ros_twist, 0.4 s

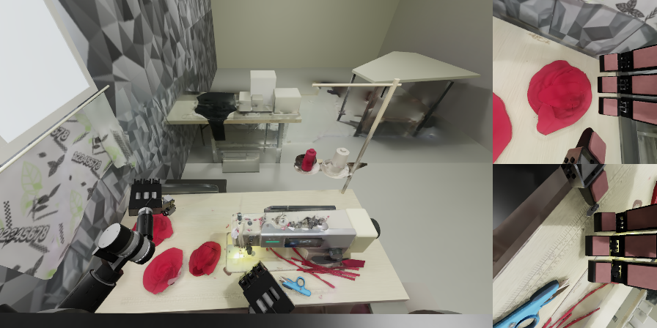R 343 -17 12, 13 85 -51, 99 -14 2, 15, tips -21 94 158, -31 114 143, -40 125 112, -37 145 88. L 624 392 144, 64 -44 -63, -44 -88 17, 42, tips -22 -99 157, -31 -140 156, -36 -161 132, -36 -179 105. Base. Camera 107 0 883, 73 1 -68, 0 -100 -1

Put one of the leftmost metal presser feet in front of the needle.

right_twist: {linear: {x: 0.001, y: 0.001, z: 0.002}, angular: {x: 0.00, y: 0.00, z: 0.00}}
right_gripper: {position: 0.032}
right_thumb: {thumb_x: 0.000, thumb_y: 0.000, thumb_z: 0.000}
right_index: {index_x: 0.000, index_y: 0.019, index_z: 0.017}
right_middle: {middle_x: 0.002, middle_y: 0.048, middle_z: 0.041}
right_ring: {ring_x: 0.003, ring_y: 0.048, ring_z: 0.039}
left_twist: {linear: {x: 0.000, y: 0.000, z: 0.000}, angular: {x: 0.00, y: 0.00, z: 0.00}}
left_gripper: {position: 0.042}
left_thumb: {thumb_x: 0.000, thumb_y: 0.000, thumb_z: 0.000}
left_index: {index_x: 0.000, index_y: 0.000, index_z: 0.000}
left_middle: {middle_x: 0.000, middle_y: 0.000, middle_z: 0.000}
left_ring: {ring_x: 0.000, ring_y: 0.000, ring_z: 0.000}
cmd_vel: {linear: {x: 0.000, y: 0.000}, angular: {z: 0.002}}
